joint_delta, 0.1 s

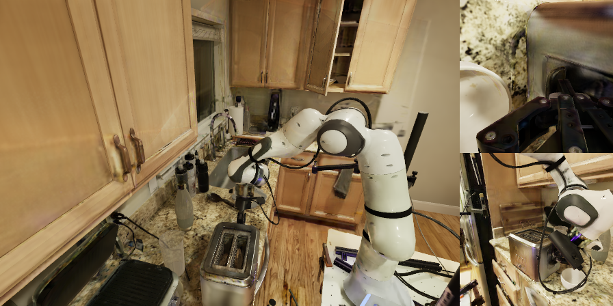R joints -5 19 -8 -124 41 119 -55, 492 11 108, -14 58 -80, -18 78 60, 0. Camera 225 684 848, 38 -82 -43, -91 -42 0

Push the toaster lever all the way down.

R502552509512515542474501
